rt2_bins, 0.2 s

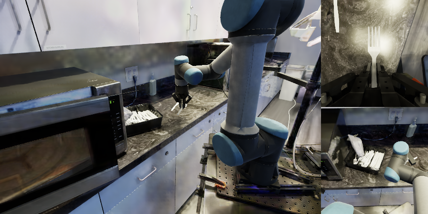R 371 -324 99, -3 -20 -98, -99 15 0, 9. Camera 223 598 508, 27 -87 -41, -96 -30 -1

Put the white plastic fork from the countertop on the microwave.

0 128 128 128 128 128 128 255
